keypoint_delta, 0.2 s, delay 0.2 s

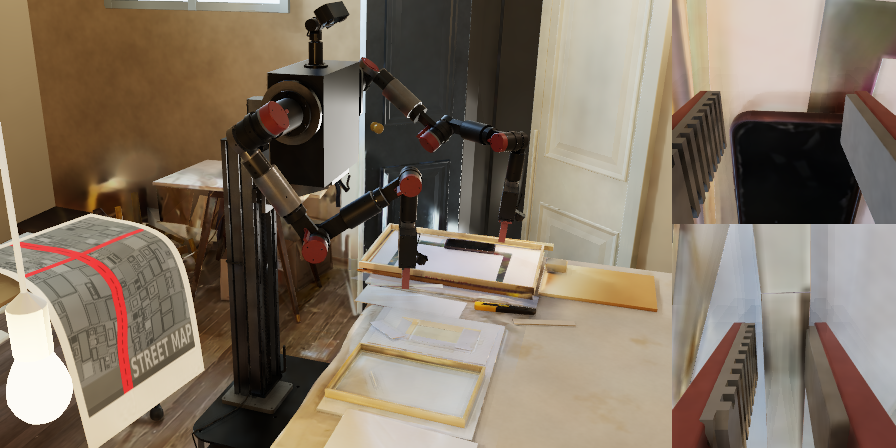R 184 809 1767, -1 100 0, -7 0 -100, 16. L 499 784 2051, -9 100 3, -25 0 -97, 39. Base. Head 0 58. Camera 853, 0 34 94, 100 0 0

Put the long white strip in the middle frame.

R501460467501500495502499504 L500500500499500496501500505 B500500500
